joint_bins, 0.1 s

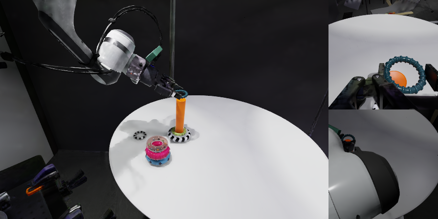R joints 10 18 -6 -119 -90 134 -49, 676 -81 224, 53 -70 -48, -80 -60 -2, 63. Camera 185 -493 500, 61 63 -48, 71 -70 -1

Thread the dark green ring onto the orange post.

128 128 128 128 128 128 129 65
